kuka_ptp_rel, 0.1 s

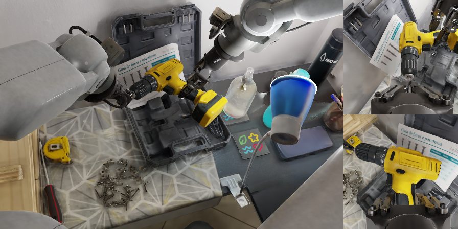R joints 50 26 -114 105 109 -30 5, 468 -238 141, 27 32 -91, 44 -88 -18, 43. L joints -38 -72 97 -86 -79 23 14, 513 -88 182, 17 -52 -84, -98 -17 -9, 6. Camera 84 256 901, 37 -45 -81, -65 -75 11

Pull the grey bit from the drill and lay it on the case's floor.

R: PTP_REL {A1 -0.01, A2 0.02, A3 -0.05, A4 0.00, A5 -0.01, A6 -0.13, A7 0.14}
R: GRIP(0.0)
L: PTP_REL {A1 -0.16, A2 0.43, A3 0.08, A4 -0.33, A5 0.21, A6 -0.10, A7 0.22}
L: GRIP(0.0)
